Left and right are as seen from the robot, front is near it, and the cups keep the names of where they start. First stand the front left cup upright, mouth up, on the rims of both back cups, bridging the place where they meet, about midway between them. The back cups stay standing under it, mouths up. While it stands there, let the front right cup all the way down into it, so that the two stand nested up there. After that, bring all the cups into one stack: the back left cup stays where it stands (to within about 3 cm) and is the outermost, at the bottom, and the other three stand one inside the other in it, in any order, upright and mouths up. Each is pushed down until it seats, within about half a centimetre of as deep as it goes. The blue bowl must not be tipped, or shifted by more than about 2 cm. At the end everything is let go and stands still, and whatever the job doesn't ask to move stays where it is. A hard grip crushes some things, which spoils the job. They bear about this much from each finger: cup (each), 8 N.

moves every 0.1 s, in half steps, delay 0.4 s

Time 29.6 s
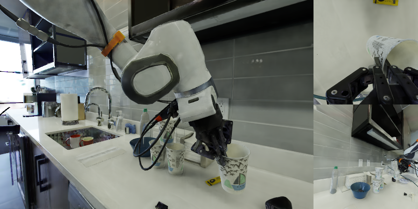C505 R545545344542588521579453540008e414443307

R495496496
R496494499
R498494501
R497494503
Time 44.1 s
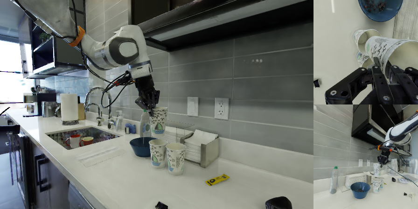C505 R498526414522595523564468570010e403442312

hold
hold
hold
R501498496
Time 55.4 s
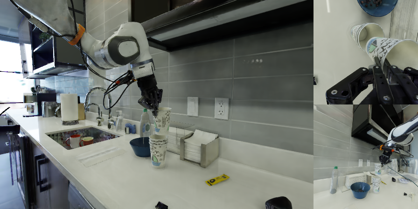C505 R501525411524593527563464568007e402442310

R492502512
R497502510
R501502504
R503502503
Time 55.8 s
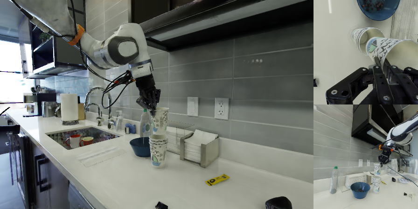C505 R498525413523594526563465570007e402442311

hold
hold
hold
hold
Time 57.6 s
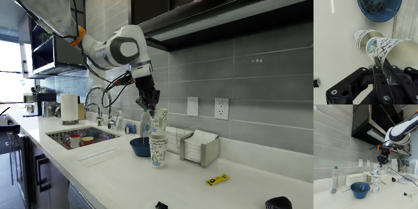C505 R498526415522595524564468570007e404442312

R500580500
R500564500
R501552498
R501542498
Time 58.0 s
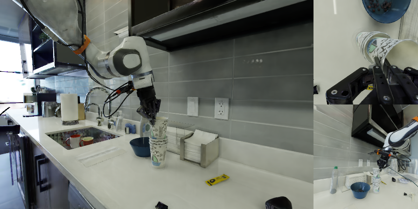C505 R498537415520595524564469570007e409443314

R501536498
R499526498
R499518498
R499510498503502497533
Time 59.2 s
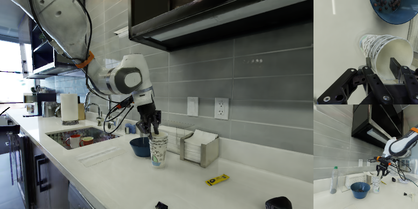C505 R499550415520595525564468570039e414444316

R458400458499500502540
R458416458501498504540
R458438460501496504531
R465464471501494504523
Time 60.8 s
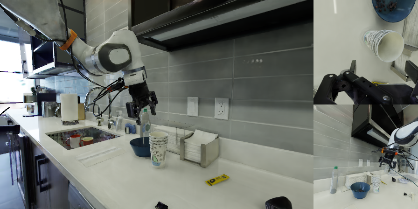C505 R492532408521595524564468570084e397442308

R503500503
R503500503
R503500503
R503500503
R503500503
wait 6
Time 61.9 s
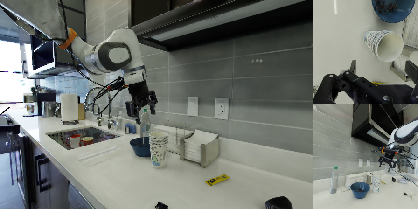C505 R492532408521595525564468570084e397442308

hold
hold
hold
hold
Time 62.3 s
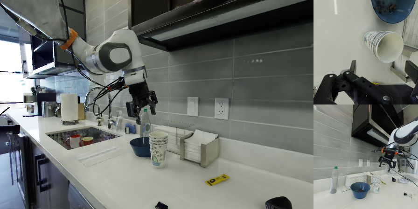C505 R492532408520595525564468570084e398442309

hold
hold
hold
hold
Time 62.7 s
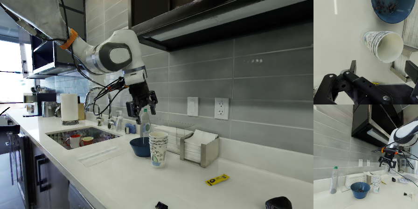C505 R492532408520595525564468570084e398442309

hold
hold
hold
hold
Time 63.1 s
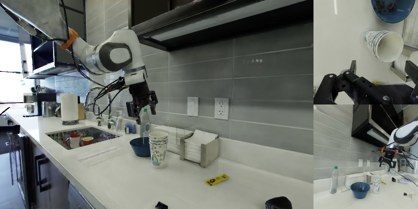C505 R492532408520595525564468570084e398442309

done
